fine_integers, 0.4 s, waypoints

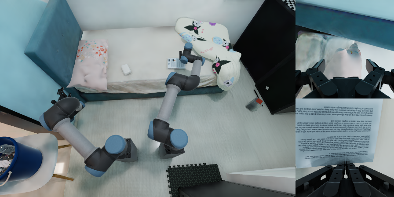R 904 -513 28, 15 -16 -98, 98 -14 17, 1. L 593 757 97, 96 6 -26, 24 27 93, 85. Camera -149 -3 1231, 46 -3 -89, -8 -100 -1
90356,-51324,2763,22176,19022,165,145,59261,75687,9679,11371,15751,9395,8479

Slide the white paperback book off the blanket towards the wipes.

90500,-50923,2842,22136,19134,130,2450,59257,75683,9664,11365,15762,9397,8500
